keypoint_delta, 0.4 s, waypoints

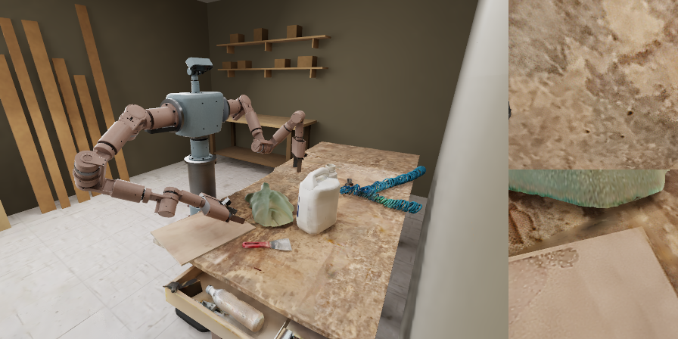R -74 596 1020, 75 54 37, 44 0 -90, 82. L 269 546 1527, 0 100 -1, 11 -1 -99, 82. Camera 662, 0 34 94, 100 0 0

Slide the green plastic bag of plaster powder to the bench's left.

R506518508500483510509481515 L498502501
